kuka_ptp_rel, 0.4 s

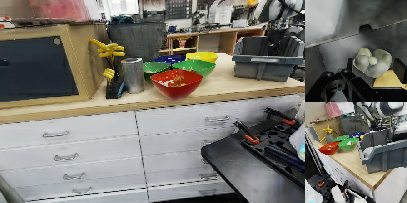R joints -26 19 -17 -116 -3 132 -59, 416 -413 50, -13 -7 -99, -29 96 -3, 67. Camera -96 574 309, 82 -33 -48, -41 -91 -8

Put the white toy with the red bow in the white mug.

PTP_REL {A1 -0.61, A2 -6.34, A3 0.86, A4 0.68, A5 3.94, A6 -6.53, A7 -6.20}
GRIP(64.4)
